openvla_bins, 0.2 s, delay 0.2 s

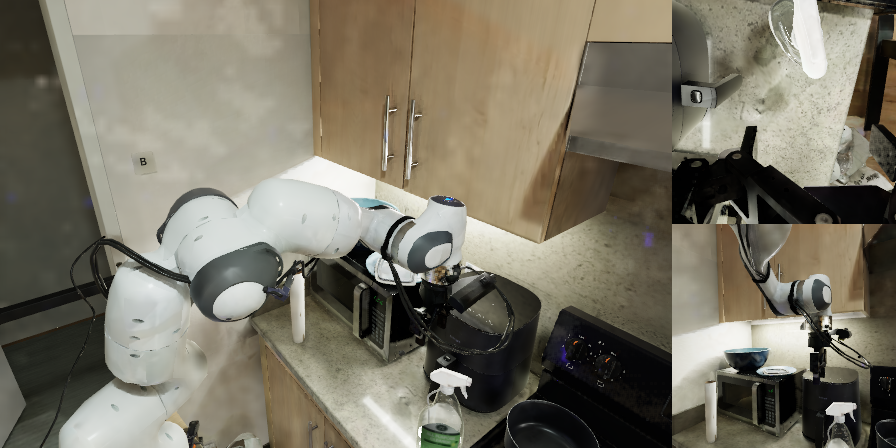R 223 261 973, 0 90 43, -72 30 -62, 82. Camera 986, 0 -91 -42

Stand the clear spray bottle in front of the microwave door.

134 137 124 128 127 128 236
